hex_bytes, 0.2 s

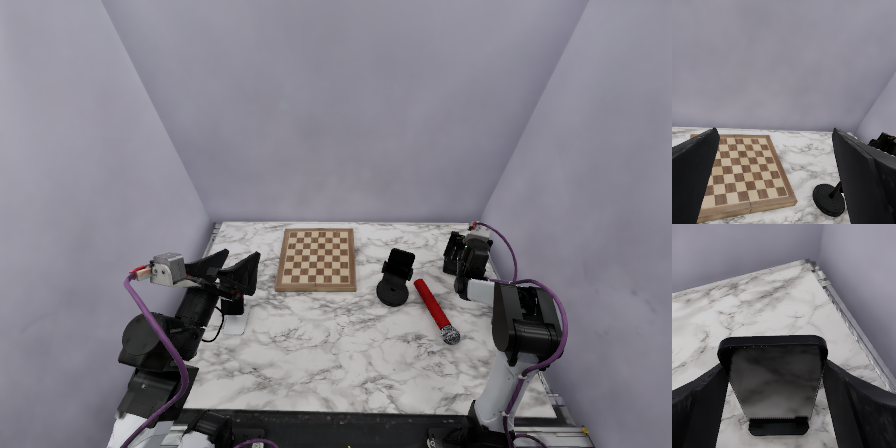R 439 749 625, 34 18 92, 94 -1 -35, 71. L -205 451 354, 24 -31 92, 88 -33 -34, 87. Camera 884, 0 71 70, 100 1 0

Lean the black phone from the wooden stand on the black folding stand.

8137F3804807819803523800800800800800800000
